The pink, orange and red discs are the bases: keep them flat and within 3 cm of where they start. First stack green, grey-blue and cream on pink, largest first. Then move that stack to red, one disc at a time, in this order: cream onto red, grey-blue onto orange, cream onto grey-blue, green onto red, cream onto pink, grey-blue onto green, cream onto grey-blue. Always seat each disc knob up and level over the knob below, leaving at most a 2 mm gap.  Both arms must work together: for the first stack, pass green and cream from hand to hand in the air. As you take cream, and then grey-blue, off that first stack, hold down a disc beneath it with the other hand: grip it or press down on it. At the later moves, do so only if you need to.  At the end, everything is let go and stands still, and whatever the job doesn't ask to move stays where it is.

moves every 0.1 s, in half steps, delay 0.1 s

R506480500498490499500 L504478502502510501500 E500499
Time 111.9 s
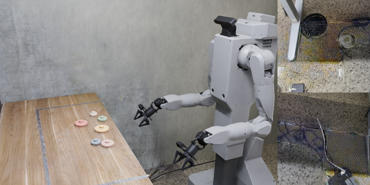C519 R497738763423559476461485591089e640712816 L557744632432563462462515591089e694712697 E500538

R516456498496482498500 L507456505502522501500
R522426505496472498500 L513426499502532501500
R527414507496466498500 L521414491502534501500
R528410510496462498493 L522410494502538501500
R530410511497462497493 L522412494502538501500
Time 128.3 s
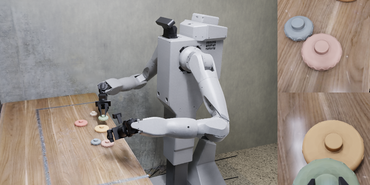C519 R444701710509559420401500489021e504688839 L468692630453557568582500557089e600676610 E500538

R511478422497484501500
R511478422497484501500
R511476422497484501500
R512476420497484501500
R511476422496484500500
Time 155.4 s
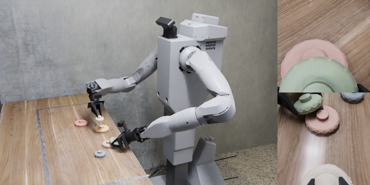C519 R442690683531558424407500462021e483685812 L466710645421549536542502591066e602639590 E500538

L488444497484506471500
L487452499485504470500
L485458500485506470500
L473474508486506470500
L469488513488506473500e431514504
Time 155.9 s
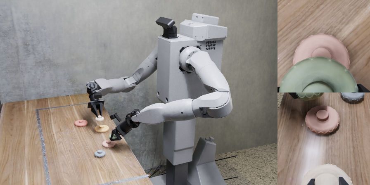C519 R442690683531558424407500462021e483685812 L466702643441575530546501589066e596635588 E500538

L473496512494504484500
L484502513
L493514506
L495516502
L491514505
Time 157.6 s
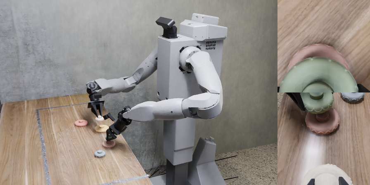C519 R442690683531558424407500462021e483685812 L460705646450582528549500587066e585636589 E500538

L478518510
L482520512
L492520508
L498522504e489496500
L504524502e492494499
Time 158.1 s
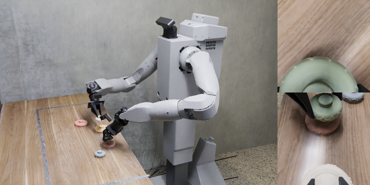C519 R442690683531558424407500462021e483685812 L456707648449581529549500587066e580638590 E500538

L503522497
L494506498
L498508499
L501508503498500499518
L502506501498500499518
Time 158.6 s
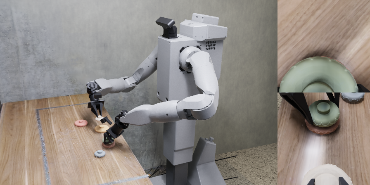C519 R442690683531558424407500462021e483685812 L456711648449581528548499588068e580638590 E500538

L504504502501500498512
L504504502
L504506500
L504506500
L503504499
L508480497501502503500
L512458492
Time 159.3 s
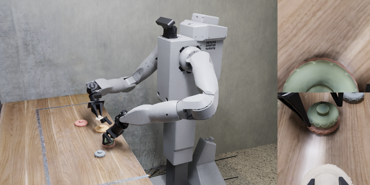C519 R442690683531558424407500462021e483685812 L456711648449581529548500587082e580637590 E500538

L516448463507506509500
L508442434510508517500
L504464408509506521500
L504488402506504516500
L502498412507506514500
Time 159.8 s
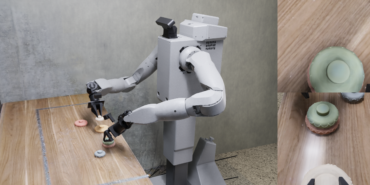C519 R442690683531558424407500462021e483685812 L459701638443573538555499584082e589632587 E500538

L500500448505504509500
L502504449505504509500
L503504441508506512500
L503504432510506513500
L505510437503502508500
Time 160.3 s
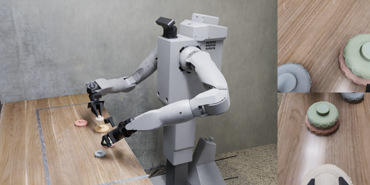C519 R442690683531558424407500462021e483685812 L458699624439563547561499580082e594631587 E500538

L501514457504502506500
L496516472506504507500
L497520477506504507500e496522505
L497520481504504506500e496520505
L500524494
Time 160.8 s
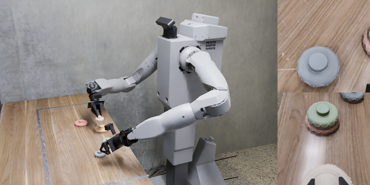C519 R442690683531558424407500462021e483685812 L458702613436557551562501578082e595632587 E500538

L500526504
L493514510
L493514510
L493516510
L495514507
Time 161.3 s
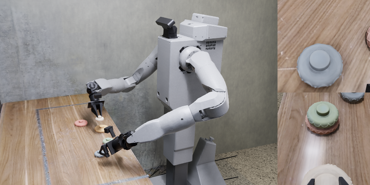C519 R442690683531558424407500462021e483685812 L457705613436556552563500578082e593634588 E500538

L498510504
L499506502
L500506500
L502506501
L501504503
L501504503
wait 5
L487514510
L474526521
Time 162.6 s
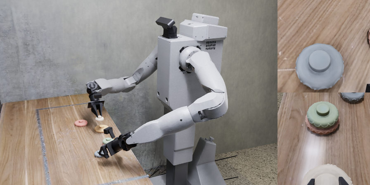C519 R442690683531558424407500462021e483685812 L456707614436556552563501578082e591636588 E500538

L463538532
L462540538
L469532532
L478524521
L488516508
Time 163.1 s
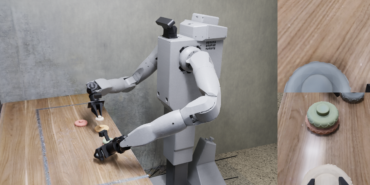C519 R442690683531558424407500462021e483685812 L448714621436556552563500577082e583641590 E500538

L494510500
L499506497498498499495
L501502498500498500495
L501500498501500498492
L503502499501500498492
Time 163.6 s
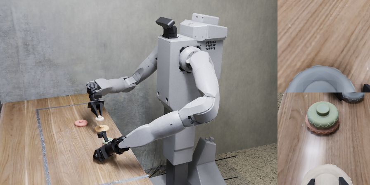C519 R442690683531558424407500462021e483685812 L447716621435556551563501578077e582642591 E500538

L503500499501500498492
L501500498500500500492
L501502498500500500492
L500500500500500500492
L500500500500500500492
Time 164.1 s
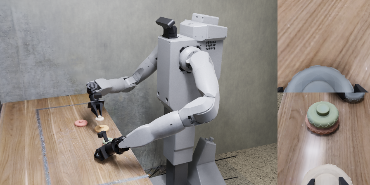C519 R442690683531558424407500462021e483685812 L447716621436556552563501578061e582642591 E500538

L500500500500500500492
L500500500500500500495
L500500500500500500495
L500484500500500500506
L500468500
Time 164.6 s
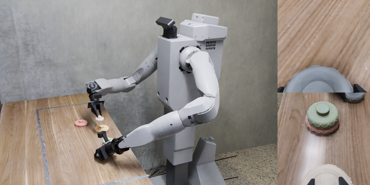C519 R442690683531558424407500462021e483685812 L447716621436557552563501578060e582641591 E500538

L511446511500504500500
L519430521499508502500
L534420538498510504500
L543424548498510504500e550476491
L552432557499512502500e551480491
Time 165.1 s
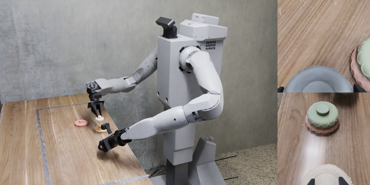C519 R442690683531558424407500462021e483685812 L453705628440558555567500574060e587637589 E500538

L556440558502512501500
L546474550501510498500
L525490534
L509498521499502502500
L505498515
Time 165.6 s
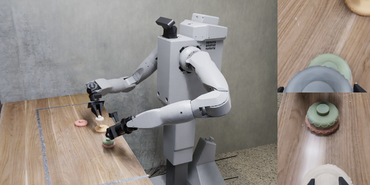C519 R442690683531558424407500462021e483685812 L462695639443557559572500569060e595633588 E500538

L502504512
L495508507
L493512506
L492512508
L492512508
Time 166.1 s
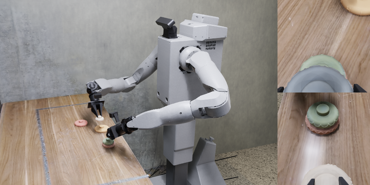C519 R442690683531558424407500462021e483685812 L462696642444557560573500568060e595634588 E500538

L493510506
L494504504
L495500502
L496498500
L496496498
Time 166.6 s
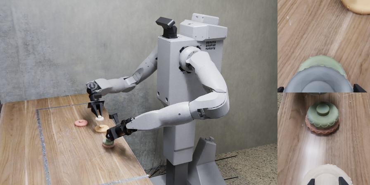C519 R442690683531558424407500462021e483685812 L462698642444557560573500568060e594635588 E500538

hold
hold
L492506509
L485514520
L479520528
L480526533
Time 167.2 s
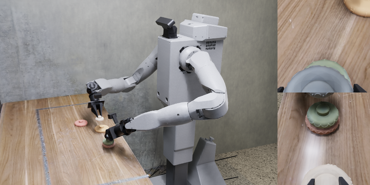C519 R442690683531558424407500462021e483685812 L459699644443557560573501569060e592636589 E500538

L482524527
L486518522
L493516512
L498520504
L503522499
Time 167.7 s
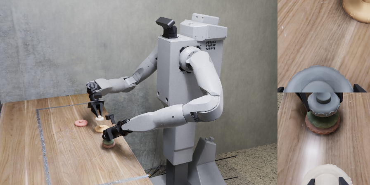C519 R442690683531558424407500462021e483685812 L455703649443556560573501568060e587640590 E500538

L503522499
L500516500
L500512500
R508498482500496500500 L499506502500500500518
R516494463500494500500 L500504500500500500518
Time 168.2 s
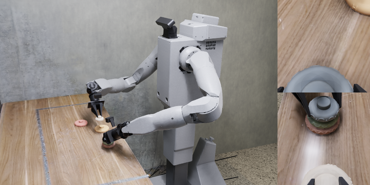C519 R442690683531558425407500462021e482685811 L456707649444557560573500568063e586641590 E500538

R526488439500490500500 L506488496500502500512
R532484429500490500500 L509472493
R527484436498490499500 L508466491
R525484437498492499500 L515454476498502499500
R525488435500490500500 L518440467498506499500
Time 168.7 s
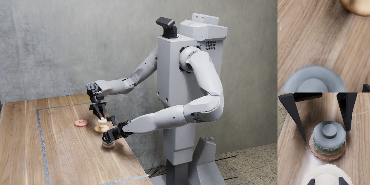C519 R448687669537558427411500455021e479684800 L458704649445557561574500567077e588639590 E500538

R528488434500490500500 L520436463
R531484431500490500500 L520440452499504502500e538476492
R531486431500490500500 L528446449500506500500e539478495
R531490433500490500500 L533454447498506499500
R534494434498490499500 L540464445499506497495
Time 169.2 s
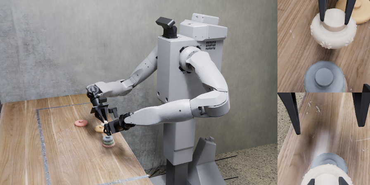C519 R454685654542558431415500448021e477683786 L462688640448556564578501563077e595633588 E500538

R536498441498492499500 L533458447498506499495
R534500449500492500500 L525456452499506502500
R524500464 L513464464
R518500468 L512480472
R516502472 L512490481498502499500
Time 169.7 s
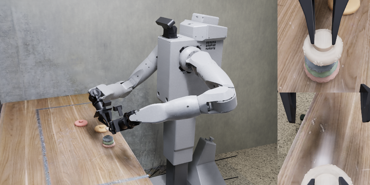C519 R462685643547558433418501443021e478682775 L469681631452557567581500558072e602628587 E500538

R515504474 L511494483
R515502480 L506494485
R509500489 L501502492
R500502496 L500508500
L497512503
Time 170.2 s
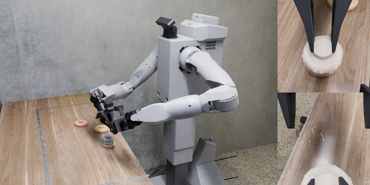C519 R465685639547557433418500442021e478682772 L471680628453557567582501558072e603627587 E500538

L498516506
L495516507
L498514506
L501510503
L502506501
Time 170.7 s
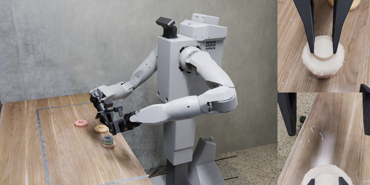C519 R464685639547558433418500443021e479682772 L470682629452557567582501557072e602628587 E500538

hold
hold
L503504499
hold
hold
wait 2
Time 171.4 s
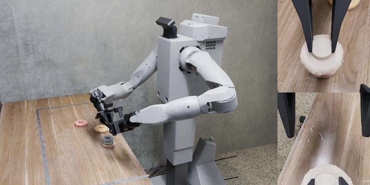C519 R464685638547558433418500443021e479682772 L470683629452557567582501557072e601628587 E500538

hold
L493508512
L484516523
L477524538
L475528548
L477524545
L479518539
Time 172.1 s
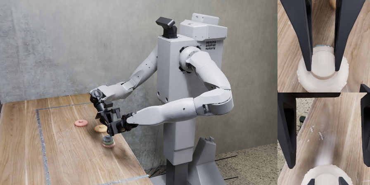C519 R464685638547558433418500443021e479682772 L466687635452557566582501558072e597631587 E500538

L484510528
L486506522
L493504512501502498495
L498502506501502498495
L500502500500500500492
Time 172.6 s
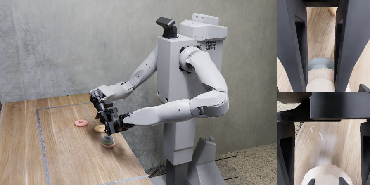C519 R464685638547558433418500443021e479682772 L462689640452557567582501557068e593633588 E500538

L500500500500500500492
L502500501500500500492
L501500503500500500492
L500500500500500500492
L500500500500500500492
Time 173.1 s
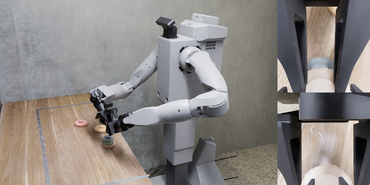C519 R464685638546558433418500443021e479682772 L462689640453557567582501557053e593633588 E500538

L500500500500500500492
L500500500500500500495
L500500500500500500495
R502500501500500500514 L500500500500500500506
R502500501500500500510
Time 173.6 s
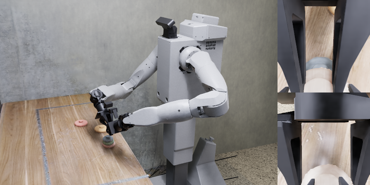C519 R464685638546558433418500443022e478682772 L462689640453557567582501557051e593633588 E500538

R502500501501500498506
hold
hold
hold
R484494523
R467490547
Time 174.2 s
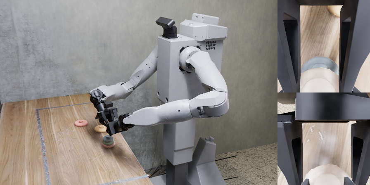C519 R464686639547558433418501443030e478682773 L462690640453557567582501557051e593634588 E500538

R454488563 L497506503
R442488571 L496514505
R448490567 L495518507
R459490561 L496522509
R465488552 L496522509
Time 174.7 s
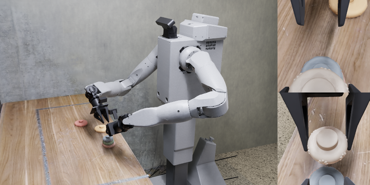C519 R454683652547558433418501443030e475680782 L462691641453557567582501557051e592634588 E500538

R468490545 L497518507
R474492537 L495514507
R480494526 L498510506
R484494522 L498506504
R486494518 L501504503
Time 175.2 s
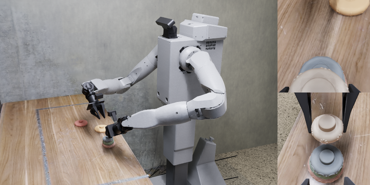C519 R449681661547558433417502444030e473679788 L461694642453557567582501557051e590636588 E500538

R486494518 L501504503
R487494516
R489494517
R489492515
R489492515
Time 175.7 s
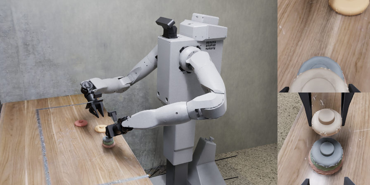C519 R446681664547558433418502443030e473678791 L461695642453557567582501557051e590636588 E500538

R491494511
R493496506
R497496503
R497496501
R497496501
R497496501
hold
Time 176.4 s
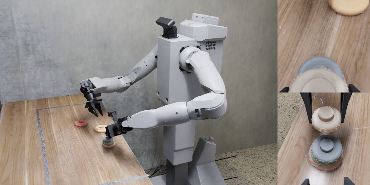C519 R445680665547558433418501443030e472678792 L461695642453557567582501557051e590636588 E500538

hold
hold
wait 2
L494506508500500500490
L486512518
L482518527
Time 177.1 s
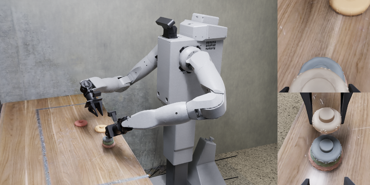C519 R445680666547558433418501443030e472678792 L460695643452557567582501557051e590636589 E500538

L484520532
L486516527
L490514519
L494516508
L497518503
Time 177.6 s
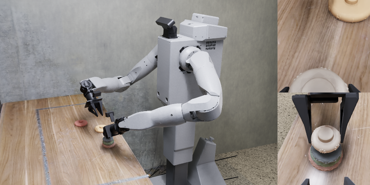C519 R445680666547558433418501443030e472678792 L456699649453557567582501557051e585639590 E500538

L500520500
L500518500
L502514501
L500510500
L500506500501500498540
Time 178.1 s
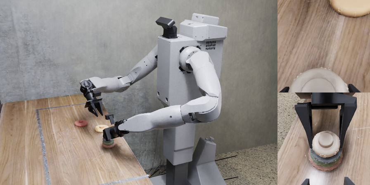C519 R445680666547558433418501443030e472678792 L456703649453557567582501557051e584641590 E500538

L500502500500500500540
L500500500500500500530
L502500501500500500509
hold
hold
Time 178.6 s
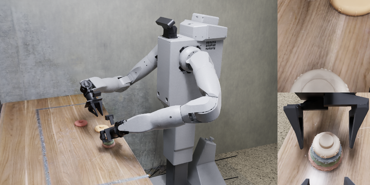C519 R445680666547558433418501443030e472678792 L456703649453557567582501557089e584641591 E500538

hold
R507512494 L502512496504500502500
R513524486 L502524494
R521542476500502500530 L506540492507500503500
R526550470500504500530 L505542493509500504500
R528546475500502500519 L505534498506500502500
R526544480501502498515 L504528502504500502500
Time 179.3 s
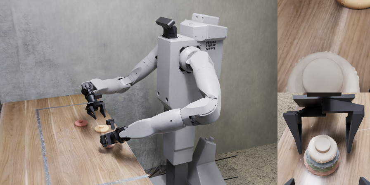C519 R447683662545558432417499445058e474679790 L457709647451553569582501558089e584644591 E500538

R516536483500502500513 L499518502506500502500
R511532485500502500508 L498516504
R511526485 L499516502504500502500e501520509
R514528488 L499510502e501518507
R511526489 L500512504
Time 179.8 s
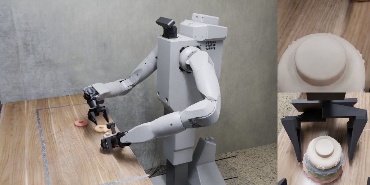C519 R449689659544557431416499446071e477682789 L457713647450549571582500558089e584647593 E500538

R510522491 L502514505
R508522491 L500508504502502501500
R508522491 L500508504
R508520491 L501508503
R509516495 L501504503502500501460
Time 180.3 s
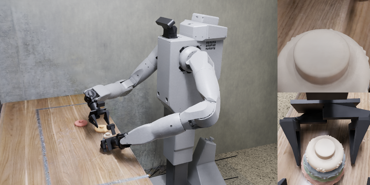C519 R450693658544557431416499446071e478683788 L456715647450549572582500557089e584648593 E500538

R506510496 L499502502501500503460
R503508497 L498502499499500502460
R503508497 L500502500500500500460
R505508498 L500502500500500500460
R505506498 L500502500500500500460
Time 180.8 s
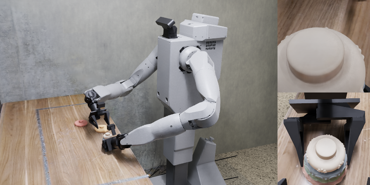C519 R451694657544558431416499446071e478684788 L457715648450548572582500557073e584649593 E500538

R505506498
hold
hold
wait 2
R509514484
R518526468
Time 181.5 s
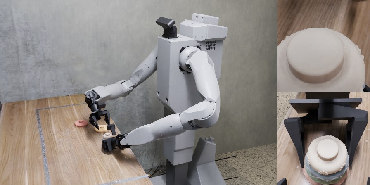C519 R451695657544558431416499446071e479684787 L457715648450548572582500557073e584649593 E500538

R529536456
R535536452
R527530462
R518524473
R508514486
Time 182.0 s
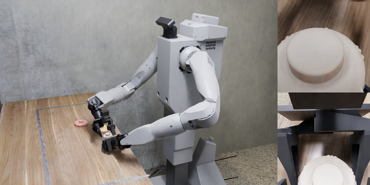C519 R457702647544558431416500446071e482687781 L457715648450548572582500557073e584649593 E500538

R502510494
R499504497500500500460
R498502499500500500460
R500500500500500500460
R500500500500500500460
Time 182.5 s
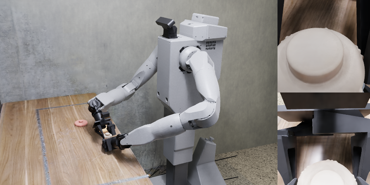C519 R458704646544558431416500446051e483687779 L457715648450548572582500557073e584649594 E500538

R500500500500500500460
R500500500500500500460
R500482500
R499462502
R487450514
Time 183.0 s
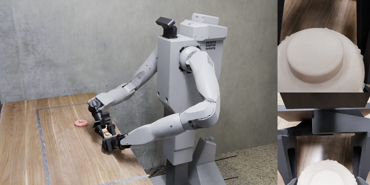C519 R458704646544558431416500446051e482687780 L457715648450548572582500557073e584649594 E500538

R479444528500502500490
R458458547
R445482564
R448500567500504500490
R450504566
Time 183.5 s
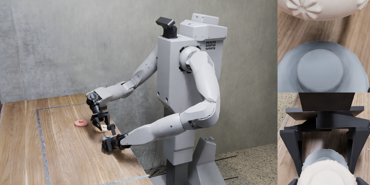C519 R452696654543558431415500447051e480685785 L457715648450548572582500557073e584649594 E500538

R452502567
R458504565500502500490
R455502566
R454500567500504500490
R454500567
